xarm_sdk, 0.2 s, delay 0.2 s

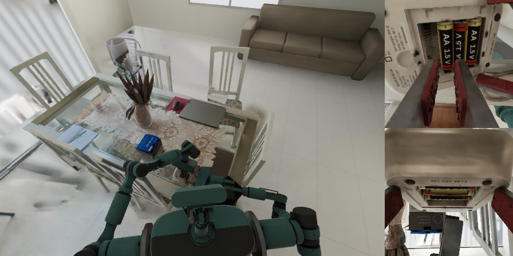R 410 19 52, 42 79 -44, -89 46 0, 71. L 425 59 84, -10 13 -99, -51 -86 -6, 11. Camera -90 20 1130, 65 -4 -76, -10 -99 -3
right.set_servo_cartesian([409.6, 18.7, 52.1, -179.4, 63.7, -116.9])
right.set_gripper_position(702)
left.set_servo_cartesian([425.1, 59.0, 83.5, -176.7, 8.8, -30.4])
left.set_gripper_position(111)

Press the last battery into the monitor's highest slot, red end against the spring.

right.set_servo_cartesian([409.7, 18.8, 52.1, -179.3, 63.7, -116.8])
right.set_gripper_position(700)
left.set_servo_cartesian([459.1, 54.7, 134.5, -176.7, 8.8, -30.5])
left.set_gripper_position(267)
